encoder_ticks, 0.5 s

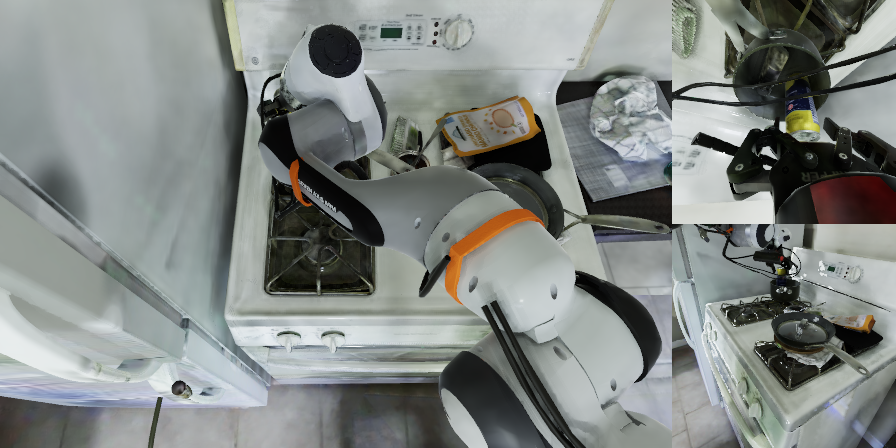R joints 26 40 0 -69 -1 143 -1, 791 382 164, 50 24 -83, -44 90 0, 78. Camera 192 325 833, 44 -3 -90, -6 -100 0
2342,2500,2049,1259,2039,3678,2040,78

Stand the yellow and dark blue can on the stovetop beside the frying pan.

2341,2508,2049,1266,2040,3692,2039,31
